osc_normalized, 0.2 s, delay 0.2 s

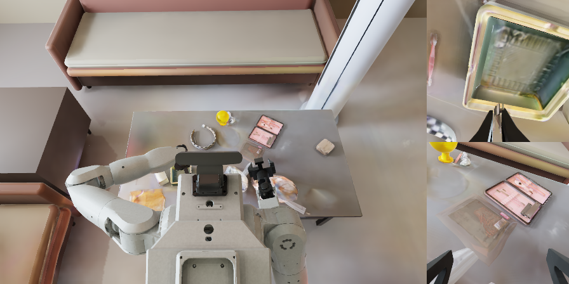R 438 -251 116, 92 0 -40, 11 -96 26, 89. L 436 160 82, 15 6 -99, -34 94 0, 8. Camera -168 -16 1382, 50 1 -86, 0 -100 -1

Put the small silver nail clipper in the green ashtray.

[0.000, 0.000, 0.000, 0.000, 0.000, 0.000, -0.98, 0.000, 0.003, 0.003, 0.000, 0.000, 0.000, 1.00]
